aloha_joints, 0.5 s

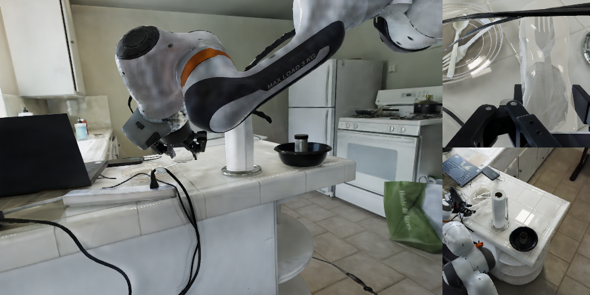R joints 28 46 12 -67 -60 104 -73, 729 296 402, 47 -58 -66, -78 -63 0, 53. Camera 243 692 539, 65 -73 -19, -75 -66 -7
[0.487, 0.805, 0.212, -1.163, -1.052, 1.813, -1.277, 0.61]

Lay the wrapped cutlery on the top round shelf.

[0.427, 0.407, 0.251, -1.758, -1.134, 2.119, -1.263, 0.15]
